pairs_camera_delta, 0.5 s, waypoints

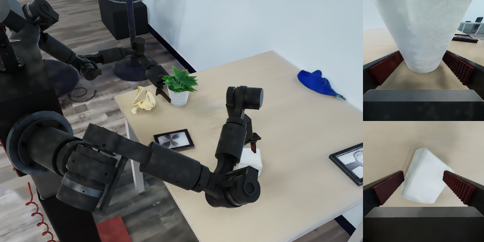R 246 145 1265, 25 62 74, 85 -51 14, 86. L -16 -114 1588, 60 68 -41, -78 41 -47, 86. Camera 985, 0 -75 -66

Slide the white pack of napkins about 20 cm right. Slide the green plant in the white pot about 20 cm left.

R: position x=+0 y=+0 z=+0 | L: position x=-43 y=-52 z=+60 rotation rx=-0.1 ry=-1.8 rz=-1.2 grip=-4
